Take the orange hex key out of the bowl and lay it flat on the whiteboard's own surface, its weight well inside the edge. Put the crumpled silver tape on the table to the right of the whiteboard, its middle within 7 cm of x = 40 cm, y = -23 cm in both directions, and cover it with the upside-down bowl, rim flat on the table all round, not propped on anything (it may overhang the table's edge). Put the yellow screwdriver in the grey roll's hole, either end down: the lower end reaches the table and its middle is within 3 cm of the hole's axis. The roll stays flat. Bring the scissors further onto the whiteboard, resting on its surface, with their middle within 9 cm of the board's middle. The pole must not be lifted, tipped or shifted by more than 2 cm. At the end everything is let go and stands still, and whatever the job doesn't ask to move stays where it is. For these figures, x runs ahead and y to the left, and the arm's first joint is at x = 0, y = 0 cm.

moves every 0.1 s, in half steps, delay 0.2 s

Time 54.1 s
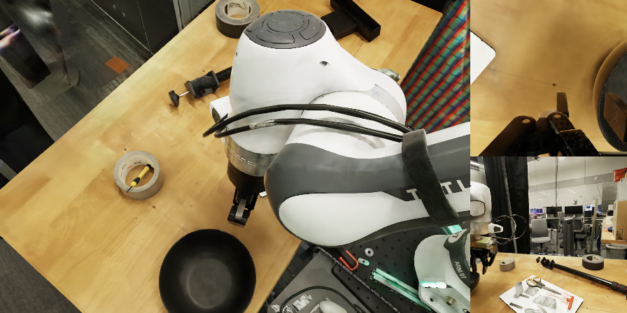C563 R502635293494599485469484406032e605509275

R466514491494504500500
R473508493494502500500
R477506492494502502500
R479506491494502500500
R481508493
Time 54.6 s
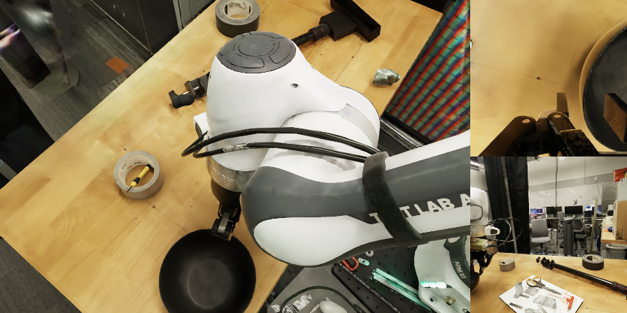C563 R498638290494599484467483407032e599510275

R486508496
R493506498
hold
R503498503
R505496503
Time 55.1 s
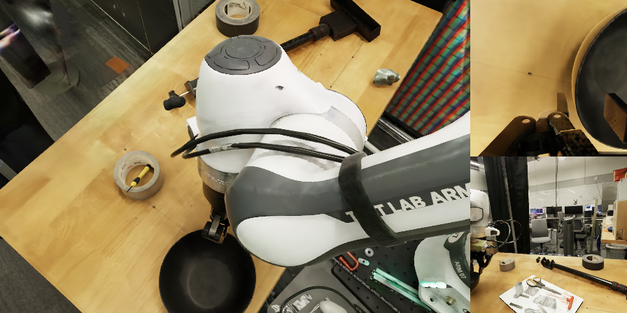C563 R495639289494598482466481408032e596510276

R505496503
R506496500
R506496498
R505496496
R505496496
